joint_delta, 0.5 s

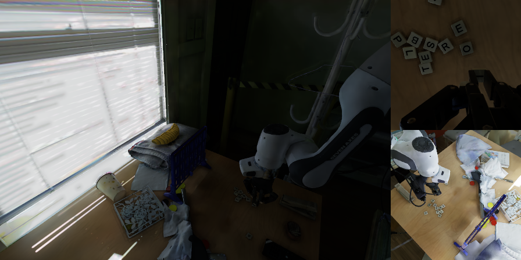R joints -32 21 38 -141 -35 154 -54, 454 78 62, -2 -3 -100, -100 -1 2, 17. Camera 302 610 697, 58 -61 -53, -71 -70 4

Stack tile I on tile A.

R564484529470505523587483
